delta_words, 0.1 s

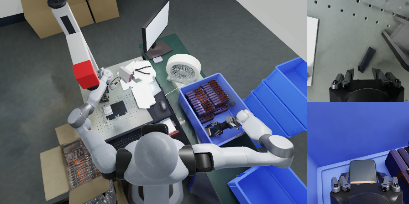R 393 1218 376, -65 75 -9, -14 0 99, 69. L -414 1187 775, -27 92 30, -73 0 -68, 45. Camera 1214, -1 89 46, 100 1 0

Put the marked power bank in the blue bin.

R right 2 down 6 near 1 tipaway 0 close 41 L down 5 near 1 tipaway 0 close 1
